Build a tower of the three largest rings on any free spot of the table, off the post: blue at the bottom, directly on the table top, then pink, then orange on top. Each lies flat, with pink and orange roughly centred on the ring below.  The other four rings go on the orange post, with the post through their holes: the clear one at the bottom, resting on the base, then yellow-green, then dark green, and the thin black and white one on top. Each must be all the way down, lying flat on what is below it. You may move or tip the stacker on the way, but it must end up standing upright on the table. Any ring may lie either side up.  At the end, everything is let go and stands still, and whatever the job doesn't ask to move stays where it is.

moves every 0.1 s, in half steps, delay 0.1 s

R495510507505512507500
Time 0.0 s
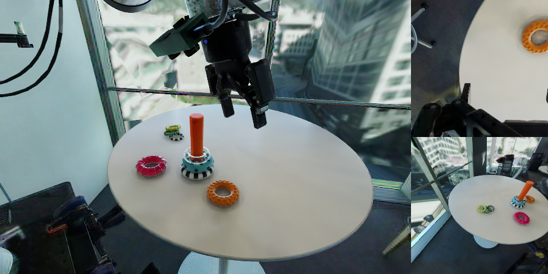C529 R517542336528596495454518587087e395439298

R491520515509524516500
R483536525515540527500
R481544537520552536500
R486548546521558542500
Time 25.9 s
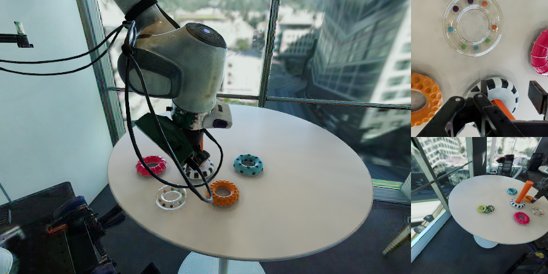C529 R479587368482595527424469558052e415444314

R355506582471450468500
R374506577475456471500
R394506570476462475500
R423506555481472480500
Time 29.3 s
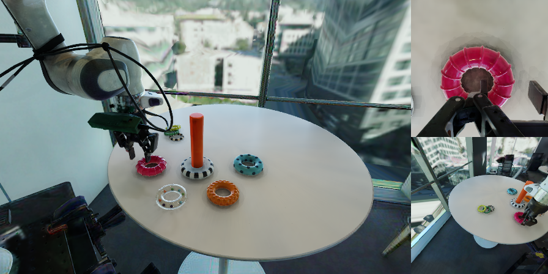C529 R447599386500600499404500527052e409445324

R508526503
R509512506
R509504506
R508502503
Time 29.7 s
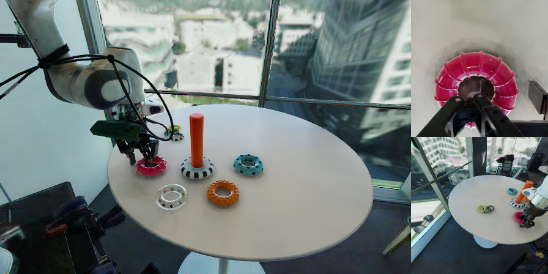C529 R447604386500600499404500527052e413447327

R508502501
R506504501
R502504500
R498504502
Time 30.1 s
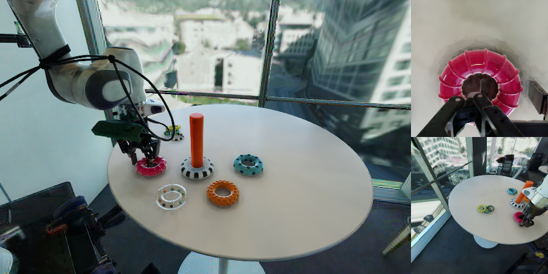C529 R448604387500600500404500528052e413447327

R496502501
hold
hold
hold
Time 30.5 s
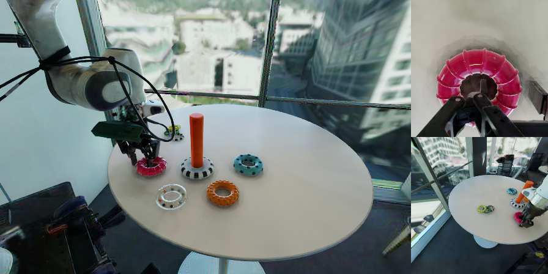C529 R447604387500600500404501527052e413447328

hold
R500498498500500502460
R500498500500500502460
R500498500500500502460
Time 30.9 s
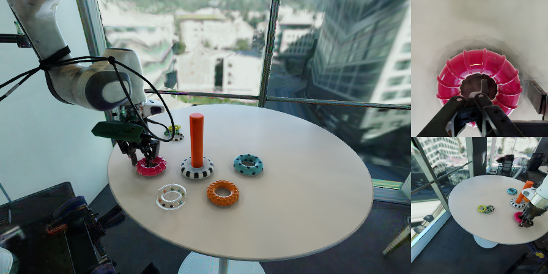C529 R448604387501600500404501527046e413447328

R500498500500500502460
R500498500500500502469
R500498500500500502472
R500498500500500502472
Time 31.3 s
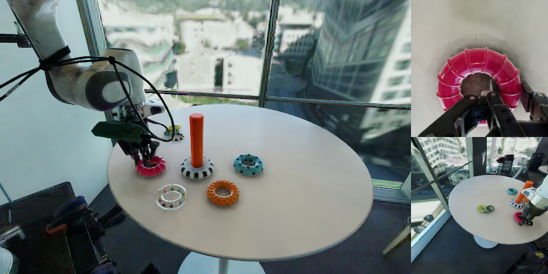C529 R448604387501600500404501527028e413447328

R498498500500500502472
hold
hold
hold
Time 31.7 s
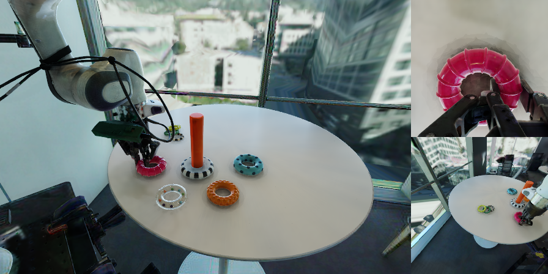C529 R448604387500600500404500528028e413447328

hold
R501470496
R503442494
R517428450500492498490
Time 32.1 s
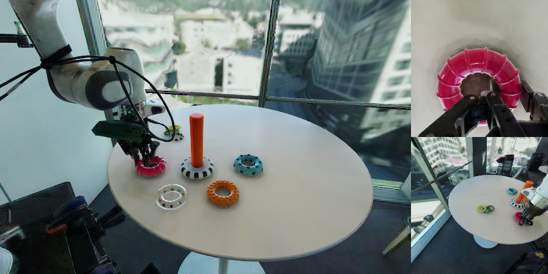C529 R447603387499600499404499528028e412447327

R531422406500484498490
R545434360501478496490
R552446333501476496490
R569456342501474496490
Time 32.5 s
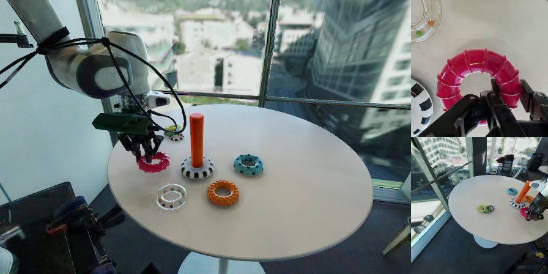C529 R453595377498600499402499520028e407442318

R580462360501474496490
R606466399502472498490
R625470429502472498490
R649476460500472498490
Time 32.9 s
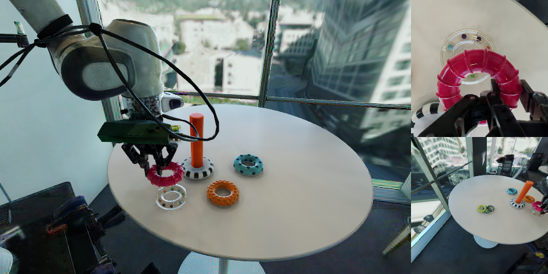C529 R467589357499600499400500507028e404440309

R670482482500472500490
R679492498498470500490
R686502507498470502490
R676514529498472502490
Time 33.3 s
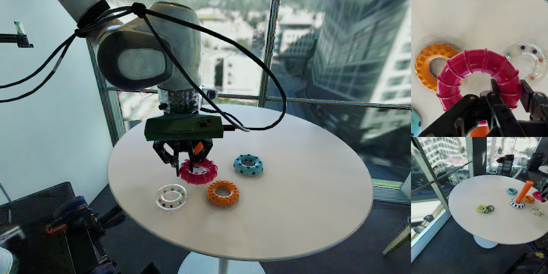C529 R490583352501600501400501492028e411442310

R666520548498472502490
R643528585498472502490
R626532612498472502490
R605536639498474502490
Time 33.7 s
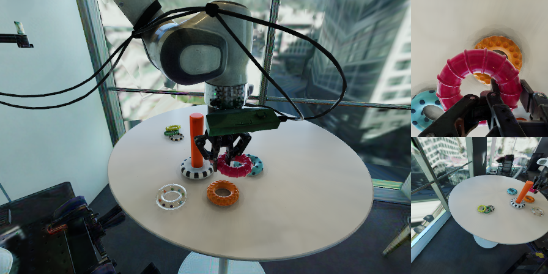C529 R511583359501600501403501477028e425448317

R591538650498474502490
R573550627496478499490
R559562600496484499490
R545570555494490499490
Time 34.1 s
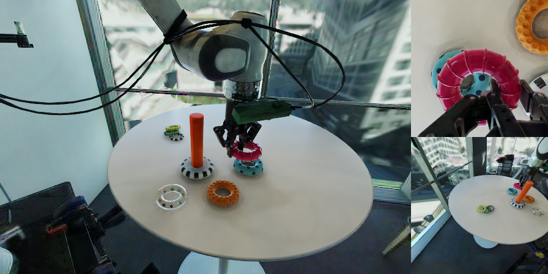C529 R521586379499600502406500465028e436457326

R535570522494494497490
R528550505494496497490
R523530498495498495490
R523514498497498493490
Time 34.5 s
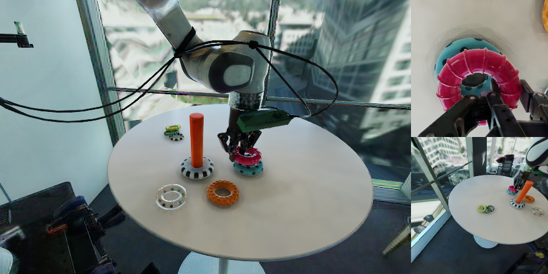C529 R524595384497600501407498463028e441464330

R521506498497498493490
R519506497497500493490
R517508495497500493490
R515508495497500493490
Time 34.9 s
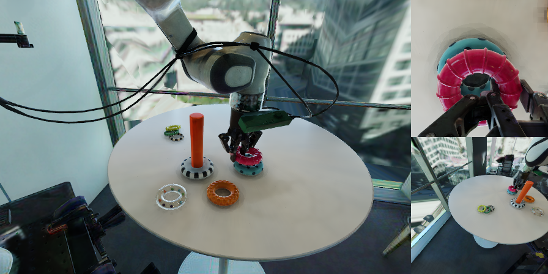C529 R525595385497600501407498462028e442465331

R513508496497500495490
R509506497
R504504501
hold
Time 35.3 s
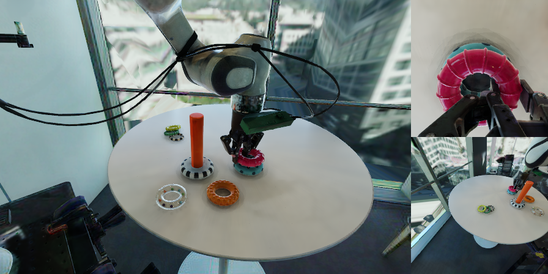C529 R526596384499600500408499461028e443465331

hold
hold
hold
hold
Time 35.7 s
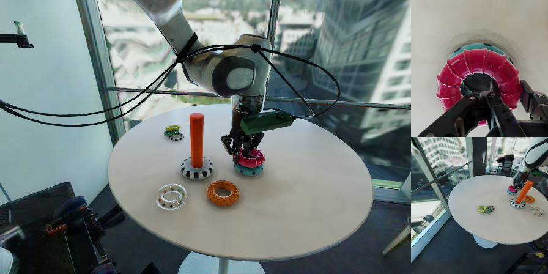C529 R527596384500600500407500462028e443466331

hold
hold
hold
hold
R498500498500500500514
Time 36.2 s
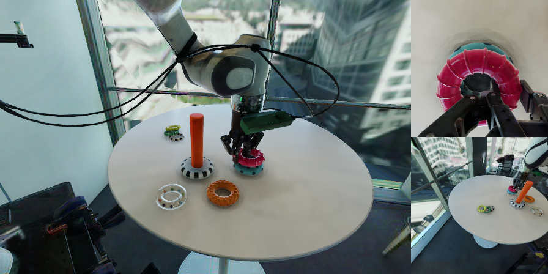C529 R526596384500600500407500462028e443466331

R498500500500500500514
R498500500500500500514
R498500500500500500508
R498466500
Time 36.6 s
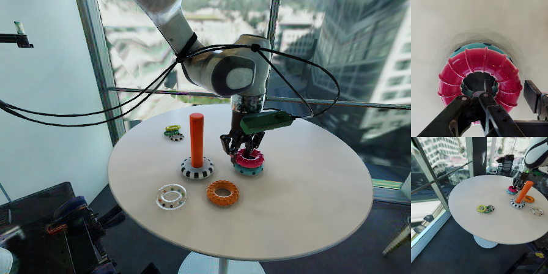C529 R527596384500600500407500462042e442466331

R498434500
R478426462500482500500
R453430422500466502500
R421458372497444504510
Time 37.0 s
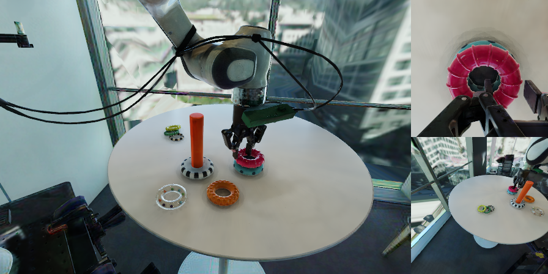C529 R528591384502600500409502460042e440463329

R396484335499430506510
R388500332499428504509
R388504342502430502500
R403502375502440500500
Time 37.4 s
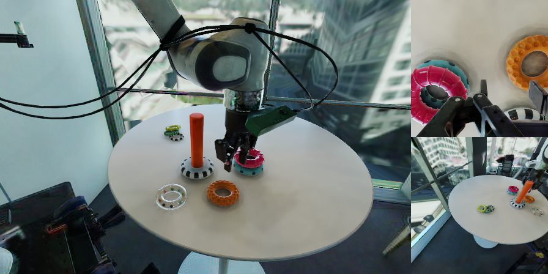C529 R518589363500600498424499435053e434454321

R417496406504450499500
R443492445504466499500
R460490473504478499500
R475490489502488498500
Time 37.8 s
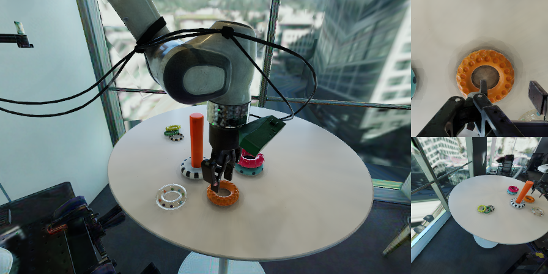C529 R509590349500600498440498420053e428449314

R482492497502492498500
R486494498502492498500
R489494496502494500500
R491494494
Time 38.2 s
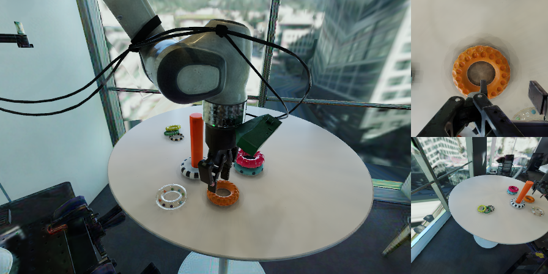C529 R508590349500600499442499419053e426448313

R495494495
R496496497
hold
hold
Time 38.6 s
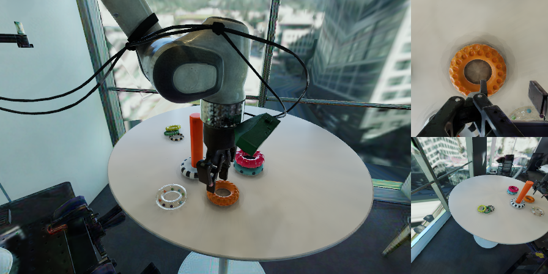C529 R507589348500600499443499418053e425447312

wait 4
R501526504
R503550507
R503572509
R504588509
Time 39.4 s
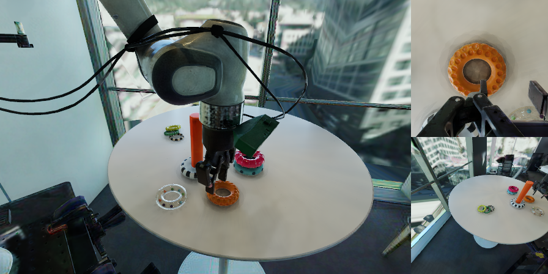C529 R506591348500600499444499417053e427448313

R505584507
R507574507
R509550508
R513530508
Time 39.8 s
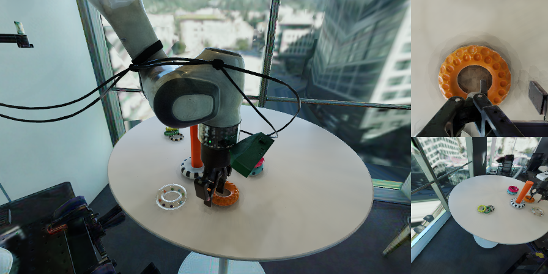C529 R505601348499600500443499417053e433452315

R515514509
R517508509
R515508507
R515508507
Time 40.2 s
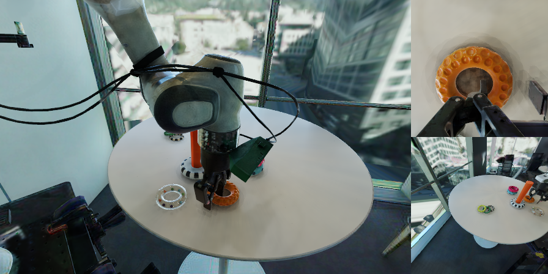C529 R505603348499600500443500418053e434453315

R511508506
R509508506
R506506503
R502504500
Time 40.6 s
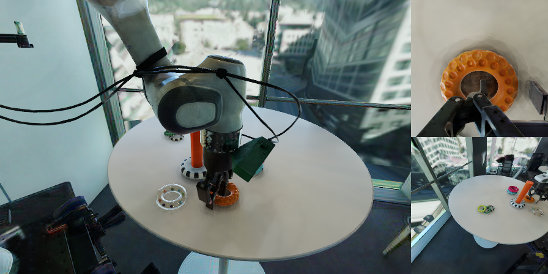C529 R507604349499600500443500418052e435453316

hold
hold
R501498496
R501498496
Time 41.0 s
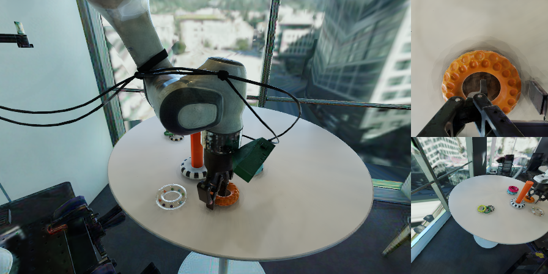C529 R507604349499600500443499418052e436454316

R499498496
R498498498
hold
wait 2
R498498500500500500460
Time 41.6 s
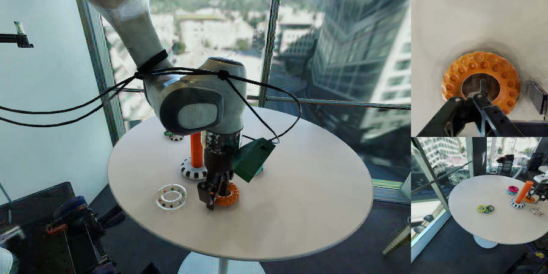C529 R507604349500600499443499418052e436454316

R498498500500500500460
R498498500500500500460
R498498500500500500460
R498498500500500500469
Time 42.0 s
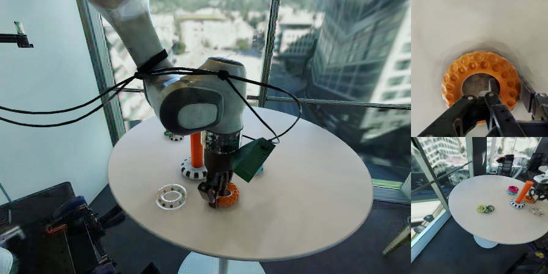C529 R507604349500600499443499418027e436454316

R498498498500500500478
R498498498500500500479
R498498498500500500479
R498498500500500500479
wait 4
R498468500
R500438502
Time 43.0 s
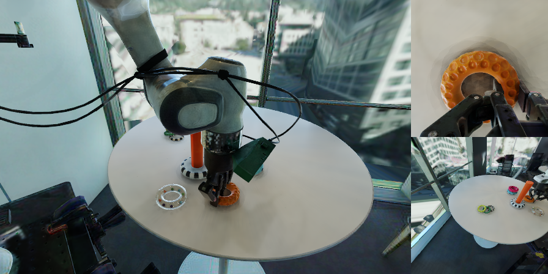C529 R507604349500600500443500418021e435454316

R516400525
R528374548500504502490
R553386589
R576408621501506504490
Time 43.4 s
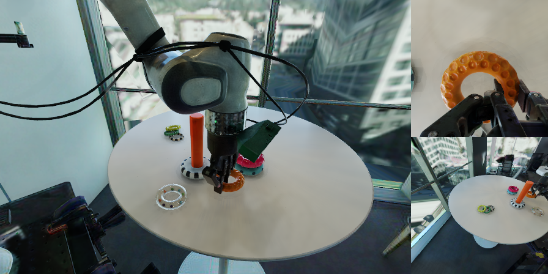C529 R510592352502600500442501418021e430450315

R591450640501506504490
R600486646499508506490
R592528624499506508490
R580560600499506508490
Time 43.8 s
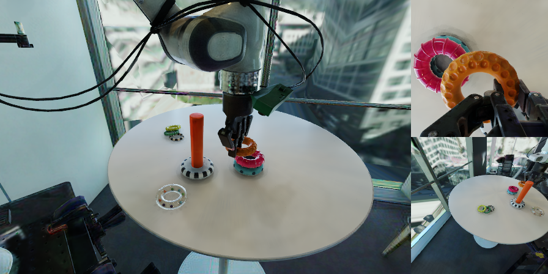C529 R521578370504600501440503420021e431452318

R558576563499504508490
R538578535499502508490
R525558519499500506490
R518534515
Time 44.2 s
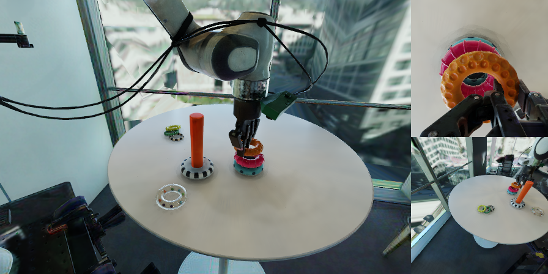C529 R527587379502600500439501421021e440460324

R516518513
R514510513
R512510512
R510512510
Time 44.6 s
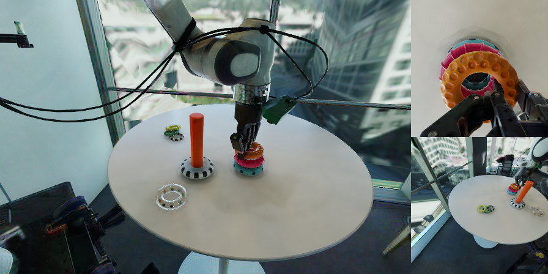C529 R528588379501600500439501421021e442461325

R508512510
R505510507
R503506505
hold
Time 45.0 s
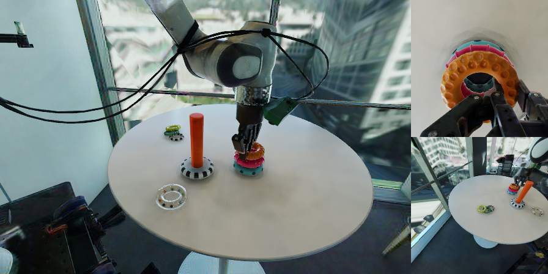C529 R529590381501600500439501421021e443463326

hold
R496496497
R496496497
R496498497
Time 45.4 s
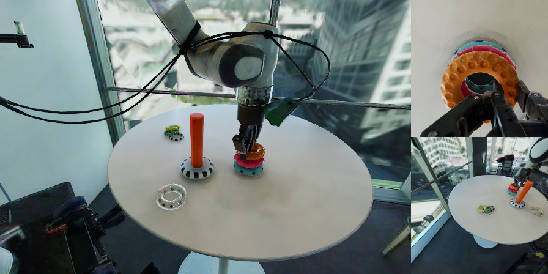C529 R530590381500600500439501421021e444464326

R496498497
R496498497
R496498497
R496498497
R496498497
R496498497500500500521
R496500497500500500521
R496500497500500500521
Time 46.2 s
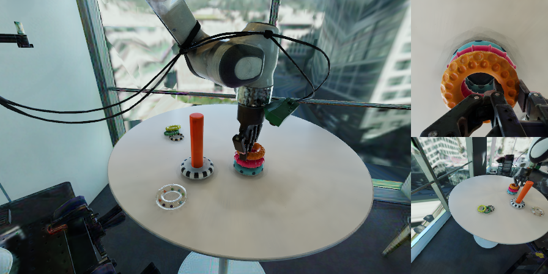C529 R530590381500600500439500421025e444464326

R496500497500500500514
R496470497500500500506
R496440497
R496432467495496493500
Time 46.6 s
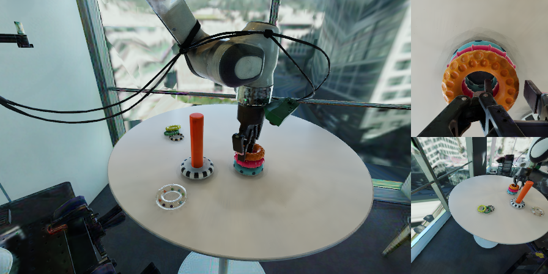C529 R530589381500600500439500421042e443463325

R493434436493494484500
R481462393486488475540
R468490364484486467540
R436512369482484462540
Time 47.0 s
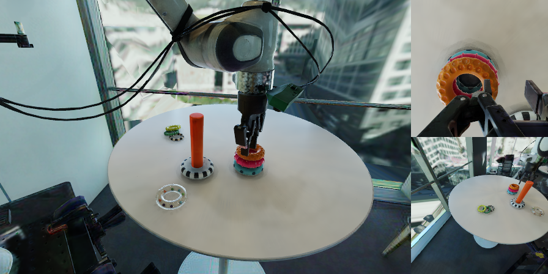C529 R530581372508600495442500419048e437457322

R405524385485484461535
R385524418486484463526
R376520443492486466517
R381514460495488471509
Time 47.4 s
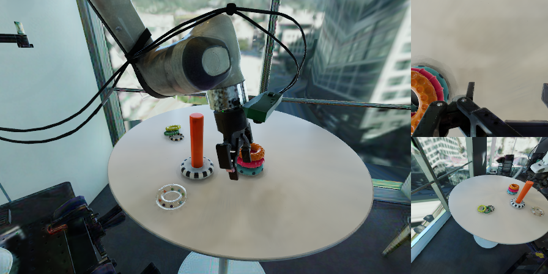C529 R521585354527595484450500414083e427449317

R390512466497490473500
R395510471496490475500
R397512475496490475500
R391514483497488473500
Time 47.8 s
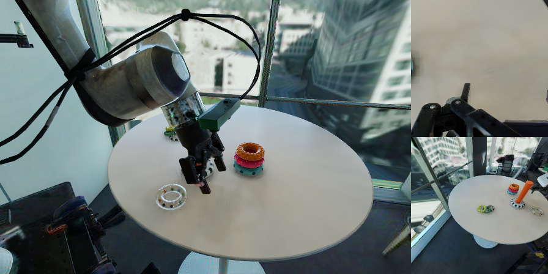C529 R505588347542589480456500410088e419445315

R387516484495488471500
R379516497490488466500
R370514511486486463500
R376510543486486463500
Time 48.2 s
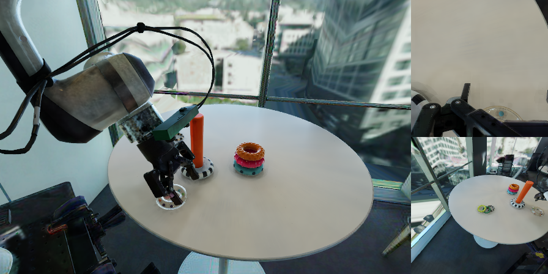C529 R489592344556580479463501407088e413443314

R387506563488484463500
R413502564491488470500
R433504555494492477500
R460508529496498489500
